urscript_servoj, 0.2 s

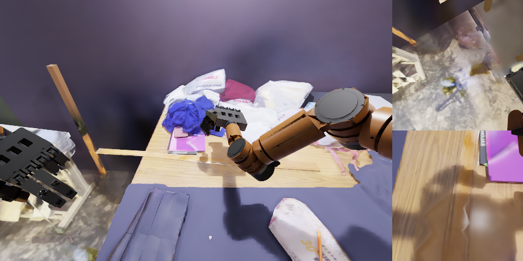R joints -11 87 138 61 14 -80 -30, 748 -77 106, 4 42 -91, -75 61 25, 61, tips -95 -73 150, -111 -134 154, -87 -154 152, -37 -90 43, -19 -109 35. L joints -71 -31 -138 95 -151 -109 -99, 398 471 139, 2 11 -99, 22 -97 -11, 101, tips -97 62 158, -140 167 148, -116 190 146, -37 90 42, -18 109 35. Torso joints 611. Base. Camera 92 0 601, 80 -1 -60, -1 -100 0
servoj([-0.1974, 1.5207, 2.4022, 1.0594, 0.2387, -1.3997, -0.5206]) # right
rq_move(151) # right
set_thumb([-0.095, -0.073, 0.150]) # right
set_index([-0.111, -0.134, 0.154]) # right
set_middle([-0.087, -0.154, 0.152]) # right
set_ring([-0.037, -0.090, 0.043]) # right
set_little([-0.019, -0.109, 0.035]) # right
servoj([-1.2405, -0.5423, -2.4119, 1.6541, -2.6313, -1.9096, -1.7312]) # left
rq_move(84) # left
set_thumb([-0.097, 0.062, 0.158]) # left
set_index([-0.140, 0.167, 0.148]) # left
set_middle([-0.116, 0.190, 0.146]) # left
set_ring([-0.037, 0.090, 0.042]) # left
set_little([-0.018, 0.109, 0.035]) # left
set_torso([0.611])
set_base([0.000, 0.000, 0.0000])

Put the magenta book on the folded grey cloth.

rq_move(152) # right
set_thumb([-0.095, -0.072, 0.150]) # right
set_middle([-0.088, -0.154, 0.152]) # right
servoj([-1.2461, -0.5441, -2.4041, 1.6532, -2.6332, -1.8982, -1.7279]) # left
rq_move(85) # left
set_thumb([-0.098, 0.062, 0.159]) # left
set_index([-0.140, 0.167, 0.147]) # left
set_ring([-0.037, 0.091, 0.043]) # left
set_base([0.000, 0.000, -0.0004])
